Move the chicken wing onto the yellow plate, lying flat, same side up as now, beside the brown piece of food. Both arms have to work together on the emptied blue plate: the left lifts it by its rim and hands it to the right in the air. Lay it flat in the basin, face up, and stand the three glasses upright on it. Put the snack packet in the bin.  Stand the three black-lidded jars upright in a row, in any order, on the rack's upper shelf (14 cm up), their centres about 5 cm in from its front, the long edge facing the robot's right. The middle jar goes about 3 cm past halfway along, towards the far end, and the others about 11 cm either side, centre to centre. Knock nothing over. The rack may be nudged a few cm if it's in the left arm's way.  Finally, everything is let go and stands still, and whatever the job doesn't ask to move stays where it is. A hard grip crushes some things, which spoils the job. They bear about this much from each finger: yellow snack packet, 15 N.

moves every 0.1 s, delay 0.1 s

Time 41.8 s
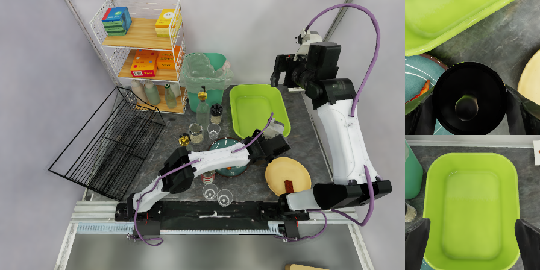C560 R570621380496546589600503503084 L558684341536566566587502450062

L465458511504491492490
L465459514505492492490
L466457517505492491490
L458456517505492492490
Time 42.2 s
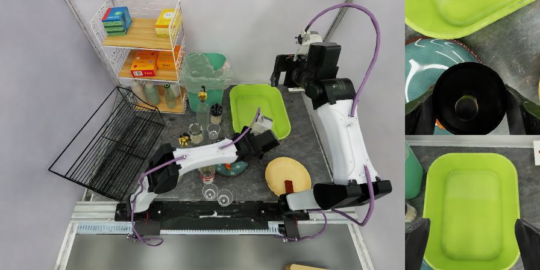C560 R570621380496546589600503503084 L546680342532567567589502455062

L468454516505493491490
L469451518506494490490
L468453518506495491490
L460458519505495493490
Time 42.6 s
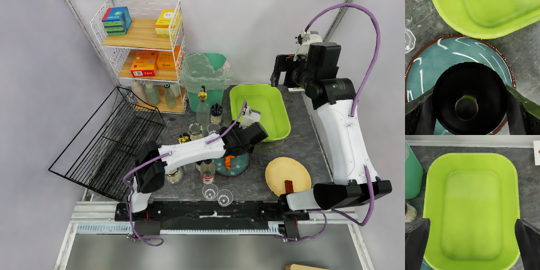C560 R570621380496546589600503503084 L534674347528566570592501461062

L469460516505496493490
L469458518506497493490
L469459517506498494490
L463461518505499496490
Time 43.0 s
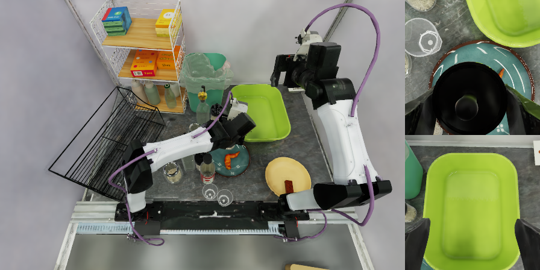C560 R570621380496546589600503503084 L525669352526565572594500467062

L470463515505499495490
L467462516506499496490
L466463514506499496490
L461463516505500497490
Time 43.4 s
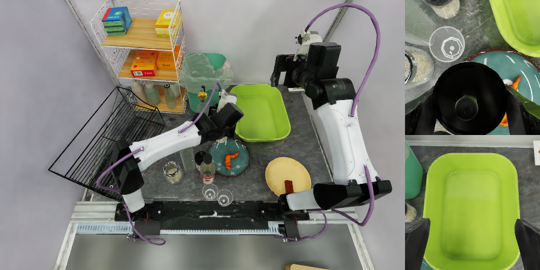C560 R570621380496546589600503503084 L516664358524564573595499470062

L469466512505500496490
L466465513506499497490
L465467511506500497490
L461467511505500497490
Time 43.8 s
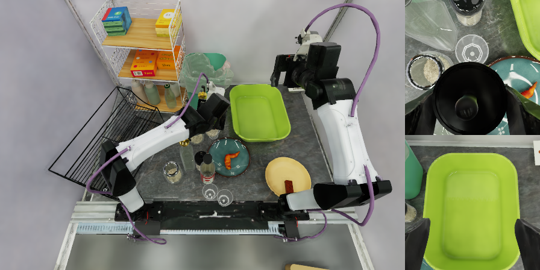C560 R570621380496546589600503503084 L506659363522563575596499473062

L467469509505500497490
L464468510506499497490
L464469508506500497490
L459470508506500498490
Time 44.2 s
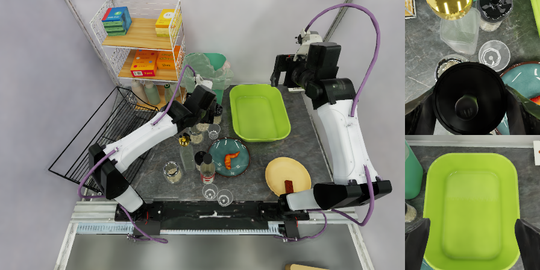C560 R570621380496546589600503503084 L494655367520563575597498476062

L466471506506500498490
L465470506506500498490
L465471504506500498490
L460472504506500498490
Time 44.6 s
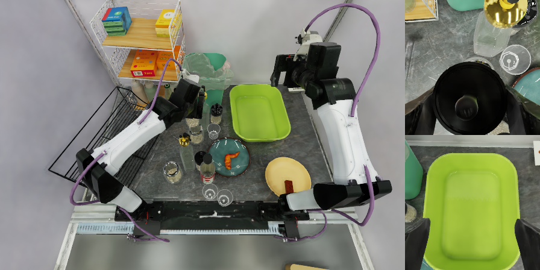C560 R570621380496546589600503503084 L483651371517562576598499479062

L465474503506500498490
L464473502506500498490
L465473502507501498490
L460474503506501498490
